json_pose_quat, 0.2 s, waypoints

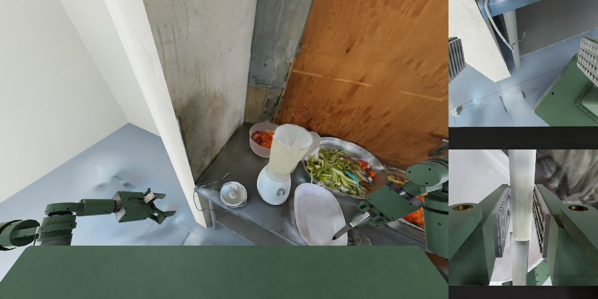R 320 -547 148, -6 7 -100, -89 -46 2, 17. L 383 236 160, 37 -44 -82, -77 -64 0, 85. Base. Head 0 48. Camera 113 -1 804, 68 0 -74, 0 -100 0
{"right": {"position": [0.320, -0.547, 0.148], "rotation": [0.013, -0.852, 0.521, 0.043], "gripper": 0.017}, "left": {"position": [0.383, 0.236, 0.160], "rotation": [0.125, 0.864, -0.404, 0.273], "gripper": 0.085}, "base": [0.000, 0.000, 0.000], "head": [0.000, 0.836]}

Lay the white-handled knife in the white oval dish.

{"right": {"position": [0.365, -0.506, 0.133], "rotation": [0.013, -0.914, 0.404, 0.029], "gripper": 0.000}, "left": {"position": [0.382, 0.236, 0.160]}, "base": [0.000, 0.000, -0.001], "head": [0.000, 0.835]}
